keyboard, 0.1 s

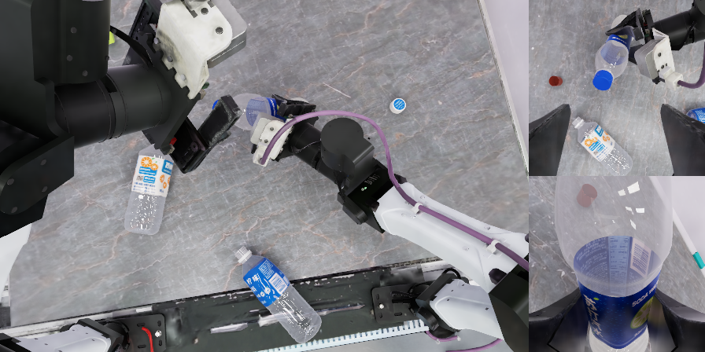R 22 613 230, -75 27 61, 38 -57 72, 47. L -64 396 159, 59 66 46, 59 3 -81, 84. Camera 741, 2 98 18, 100 -2 0

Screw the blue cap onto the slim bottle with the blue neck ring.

R> a25 r14 w25 k1 e1 j4 x45 L> d4 f4 s11 q5 l1
